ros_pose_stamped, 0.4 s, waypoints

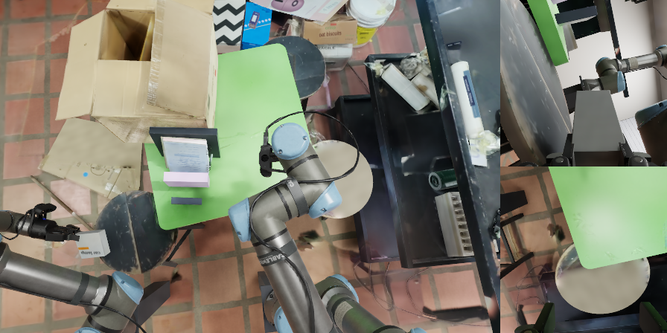R 442 -356 378, -3 -25 -97, 99 -13 1, 75. L 328 426 52, -28 -96 5, -25 13 96, 37. Camera 286 -150 1270, 20 -7 -98, -10 -99 5
right_pose: {position: {x: 0.4421, y: -0.3564, z: 0.3776}, orientation: {x: 0.747, y: 0.653, z: -0.096, w: 0.087}}
right_gripper: {position: 0.0752}
left_pose: {position: {x: 0.3280, y: 0.4255, z: 0.0515}, orientation: {x: 0.661, y: -0.191, z: 0.000, w: 0.726}}
left_gripper: {position: 0.0374}

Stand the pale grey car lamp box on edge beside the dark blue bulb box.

right_pose: {position: {x: 0.4421, y: -0.3565, z: 0.3777}, orientation: {x: 0.747, y: 0.652, z: -0.095, w: 0.088}}
right_gripper: {position: 0.0758}
left_pose: {position: {x: 0.3696, y: 0.3035, z: 0.0917}, orientation: {x: 0.666, y: -0.296, z: 0.100, w: 0.677}}
left_gripper: {position: 0.0004}
